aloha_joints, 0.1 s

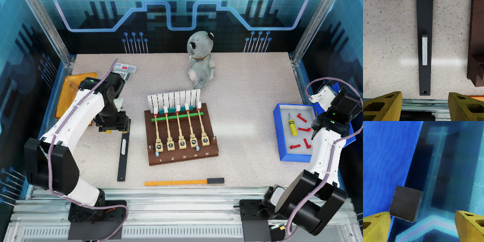R joints -34 67 50 -8 20 -81, 282 -562 253, 51 -75 -41, 24 -33 91, 60. L joints -15 88 76 -78 0 -16, 250 238 156, -1 1 -100, 1 -100 -1, 41. Camera -173 7 956, 50 0 -87, -1 -100 0
[-0.257, 1.529, 1.321, -1.361, 0.005, -0.273, 0.45, -0.591, 1.175, 0.871, -0.145, 0.351, -1.422, 0.64]

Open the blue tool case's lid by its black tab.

[-0.257, 1.529, 1.321, -1.361, 0.005, -0.273, 0.45, -0.592, 1.205, 0.910, -0.127, 0.331, -1.424, 0.64]
